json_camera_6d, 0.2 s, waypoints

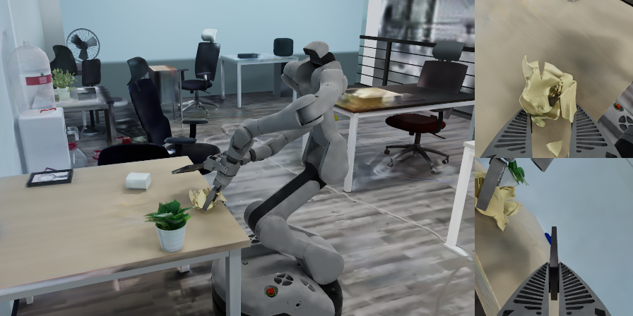R -152 34 2058, -85 18 -49, -27 -96 11, 15. L -121 197 1851, -41 79 45, 35 -32 88, 80. Base. Camera 846, 0 -94 -34
{"right": {"position": [-0.152, 0.034, 2.058], "rotation": [0.447, -0.220, -0.867, -0.267, -0.958, 0.105], "gripper": 0.015}, "left": {"position": [-0.121, 0.197, 1.851], "rotation": [-0.843, -0.519, 0.142, 0.347, -0.322, 0.881], "gripper": 0.080}, "base": [0.000, 0.000, 0.000]}

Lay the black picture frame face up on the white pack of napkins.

{"right": {"position": [-0.179, 0.034, 2.059], "rotation": [0.464, -0.139, -0.875, -0.228, -0.973, 0.034], "gripper": 0.000}, "left": {"position": [-0.121, 0.197, 1.851], "rotation": [-0.843, -0.519, 0.142, 0.347, -0.322, 0.881], "gripper": 0.077}, "base": [0.000, 0.000, 0.000]}
